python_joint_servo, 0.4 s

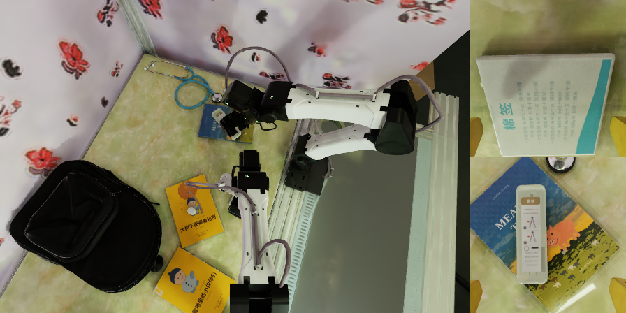R joints 0 64 43 -44 15 28, 252 -351 119, 41 -26 -88, -53 -84 0, 92. L joints -72 134 108 -64 0 -65, 146 -122 25, 0 -1 -100, -11 -99 1, 92. Camera 148 -12 766, 11 -30 -95, -94 -33 0
right.servo_j([-0.008, 1.113, 0.744, -0.766, 0.255, 0.495])
right.gripper.move(0.092)
left.servo_j([-1.259, 2.331, 1.886, -1.113, -0.004, -1.131])
left.gripper.move(0.092)

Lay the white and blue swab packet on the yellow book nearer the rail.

right.gripper.move(0.093)
left.servo_j([-1.258, 2.338, 1.888, -1.103, -0.004, -1.125])
left.gripper.move(0.093)
